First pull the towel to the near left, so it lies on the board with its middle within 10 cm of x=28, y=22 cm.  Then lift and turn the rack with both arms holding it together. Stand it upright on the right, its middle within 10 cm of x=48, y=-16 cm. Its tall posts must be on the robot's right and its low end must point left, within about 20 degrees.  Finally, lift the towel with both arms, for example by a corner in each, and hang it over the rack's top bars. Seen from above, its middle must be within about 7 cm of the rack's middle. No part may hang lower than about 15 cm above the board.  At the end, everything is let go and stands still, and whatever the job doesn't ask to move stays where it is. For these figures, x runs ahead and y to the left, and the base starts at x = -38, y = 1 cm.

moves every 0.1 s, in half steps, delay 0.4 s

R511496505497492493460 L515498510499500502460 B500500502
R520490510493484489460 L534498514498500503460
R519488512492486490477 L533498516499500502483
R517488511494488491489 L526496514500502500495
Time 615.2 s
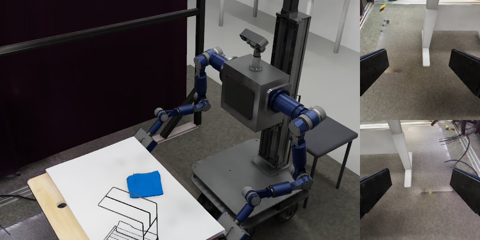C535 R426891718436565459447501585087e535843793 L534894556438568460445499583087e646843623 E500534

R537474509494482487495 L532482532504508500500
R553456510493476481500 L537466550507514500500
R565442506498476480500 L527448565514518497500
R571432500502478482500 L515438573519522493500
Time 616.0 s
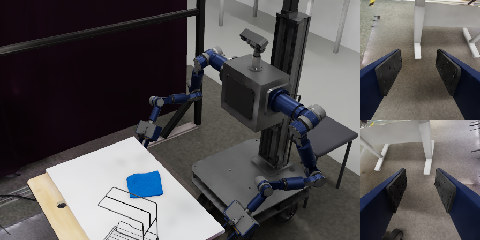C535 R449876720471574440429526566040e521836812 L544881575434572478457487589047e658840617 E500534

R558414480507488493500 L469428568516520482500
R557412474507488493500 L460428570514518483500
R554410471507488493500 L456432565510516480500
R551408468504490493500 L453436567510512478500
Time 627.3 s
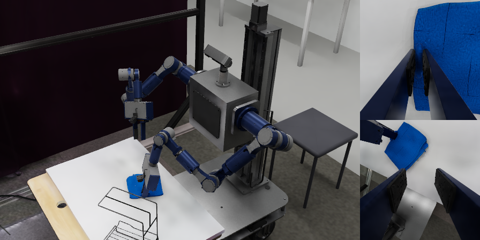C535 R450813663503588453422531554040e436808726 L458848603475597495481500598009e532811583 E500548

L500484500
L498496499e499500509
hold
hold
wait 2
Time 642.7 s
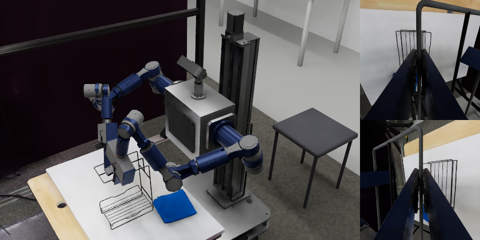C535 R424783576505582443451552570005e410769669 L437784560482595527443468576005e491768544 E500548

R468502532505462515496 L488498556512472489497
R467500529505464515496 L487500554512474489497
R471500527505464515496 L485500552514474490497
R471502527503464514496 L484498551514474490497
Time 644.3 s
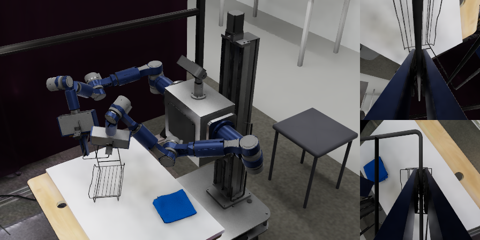C535 R400784598519592466402517492005e403754680 L423783606483586548402487489005e488765574 E500548

R492500509497482508496 L488502523506486494497
R492502509497478508496 L486502526507482493497
R495502508498482506496 L490500520505488496497
R496502507497486505496 L492502516504492498497
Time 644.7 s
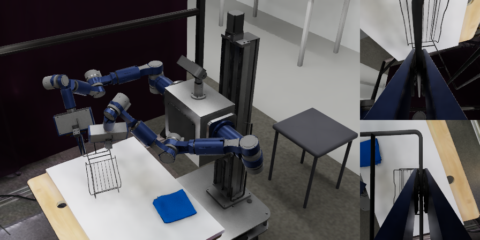C535 R397785601520593468404512474005e402752681 L420783613480584551404494472005e488764577 E500548

R496504507497486505496 L490504515503490495497e499502494
R497504505498488503496 L491502513502490497497e498502492
R498502503498490503496 L494500510504492498497
R498502503498490503496 L494502510504494498497
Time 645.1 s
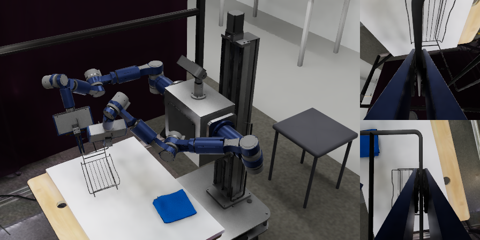C535 R395784603519593469407506463005e402752682 L417783618478583552407500462004e489764579 E500548

R498502503499492502496 L493502507501494498497
R498502503499492502496 L493502507501494498497
R498502503498492503496 L495500508503494499497
R499500502500492504496 L496500507
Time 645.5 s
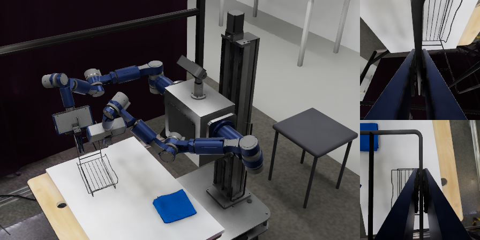C535 R395785604519593468410503456005e401752683 L416784621478582553410504456004e489765579 E500548

L498500503
hold
hold
hold
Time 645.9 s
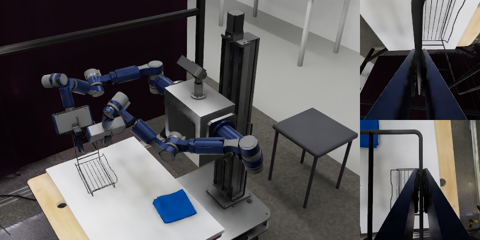C535 R394785604519593468412502453005e401752683 L415785622477582553412505453004e489765580 E500548

R499506502 L500504500
R500510500 L500508500
R500508500 L500510500
R500510500 L500510500
R500510500 L500510500
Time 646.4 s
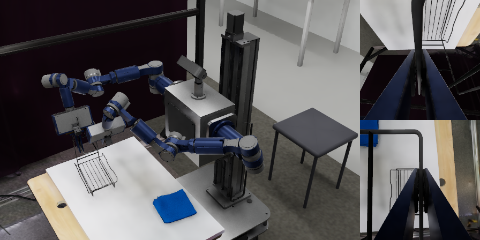C535 R394786604518593469412501452005e401753683 L415785622476581553412505452004e489766580 E500548

R500508500 L500510500
R502508501 L500510500
R500510500 L500510500
R500510500 L500510500
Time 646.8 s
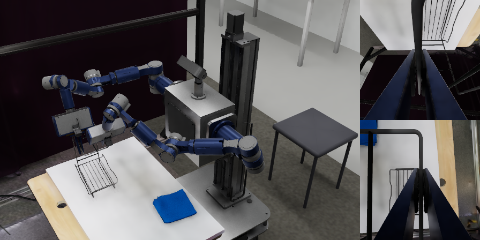C535 R394787604518593469412501452005e400754684 L415787622476581553412506452004e489767580 E500548

R500510500 L500510500
R500510500 L500510500
R500510500 L500510500
R500510500 L500510500
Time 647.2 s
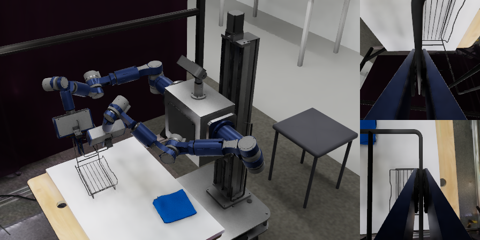C535 R394789604518593469412501452005e400756684 L415789622476581553412506452004e489769581 E500548

R500508500 L500510500
R500500500 L500500500
R500500500 L500500500
R500502500
